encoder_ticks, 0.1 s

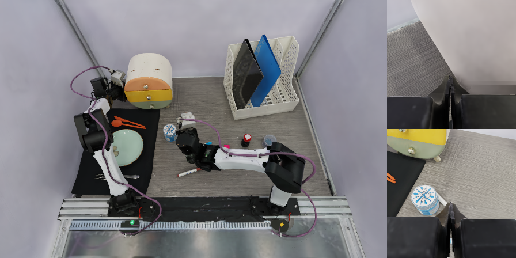R joints 67 99 63 16 51 14, 296 71 181, 94 25 -22, 26 -97 2, 0. L joints 17 129 93 3 43 20, 581 376 85, 79 -47 -40, -49 -87 6, 0. Camera -160 8 963, 50 3 -87, 0 -100 -3
2805,3176,2769,2226,2628,2212,0,2246,3511,3107,2082,2541,2278,0

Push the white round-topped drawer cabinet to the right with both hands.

2805,3176,2769,2226,2628,2212,0,2210,3448,3035,2136,2508,2257,0
